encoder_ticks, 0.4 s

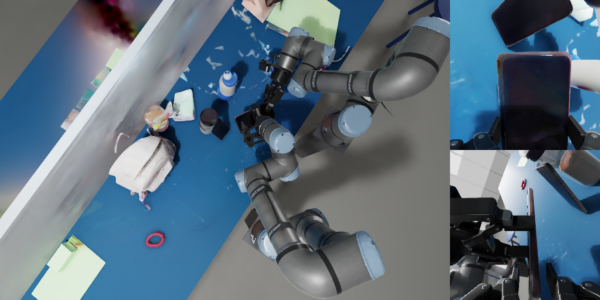R joints -86 -93 -140 -55 159 -42, 313 -141 151, -18 92 -35, 44 -24 -87, 36. L joints -123 -85 -137 -19 91 -93, 330 -85 144, 43 -25 -87, 76 -43 50, 78. Camera 268 218 1452, 7 -9 -99, -82 -57 0
1069,990,454,1419,3854,1565,36,644,1079,495,1835,3089,986,78

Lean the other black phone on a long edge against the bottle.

1080,986,442,1462,3857,1596,36,644,1079,495,1835,3089,986,65
